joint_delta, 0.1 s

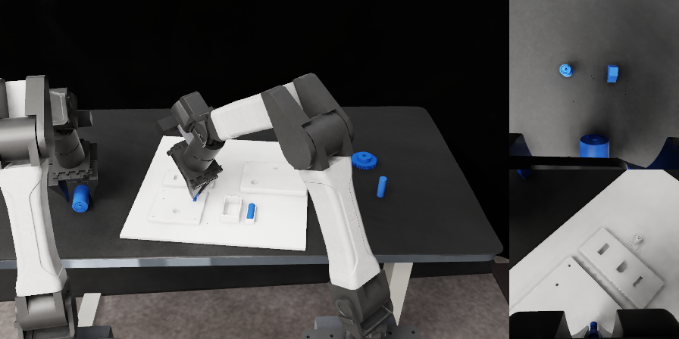R joints 37 116 83 -22 0 0, 380 41 39, 45 35 -82, 61 -79 0, 9. L joints 7 113 78 -34 0 0, 403 298 24, 37 4 -93, 11 -99 0, 50. Camera -542 -43 776, 81 -4 -59, -5 -100 0

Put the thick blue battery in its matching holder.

R499527553436496502491 L500500500500500500499
